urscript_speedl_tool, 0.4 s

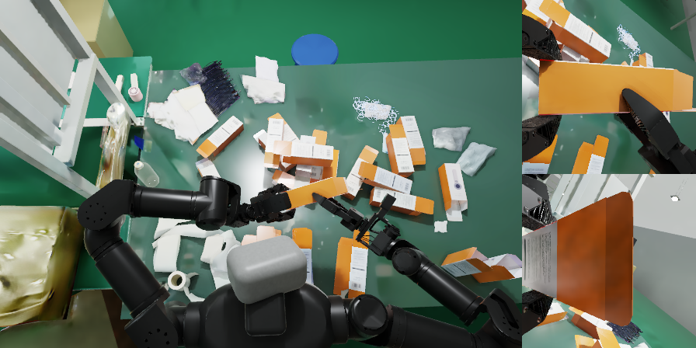R 169 989 355, -78 4 62, 32 88 36, 65. L 90 1019 344, 64 66 40, 29 27 -92, 60. Camera 1362, -1 92 40, 100 1 0

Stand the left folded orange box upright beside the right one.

speedl(in_tool([0.001, 0.000, 0.001, 0.00, 0.00, 0.00]), a=5) # right
rq_move(186) # right
speedl(in_tool([0.001, -0.001, 0.000, 0.00, 0.00, 0.00]), a=5) # left
rq_move(1) # left
